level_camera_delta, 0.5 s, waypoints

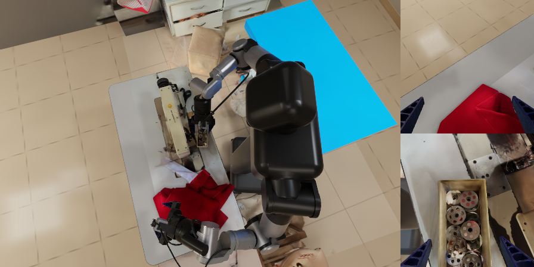R 6 1070 312, 0 82 -57, -100 1 0, 81. L -183 921 -118, -77 59 24, 31 2 95, 103. Camera 1123, 0 96 27, 100 0 0

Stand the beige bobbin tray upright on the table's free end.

R501520486500500500499
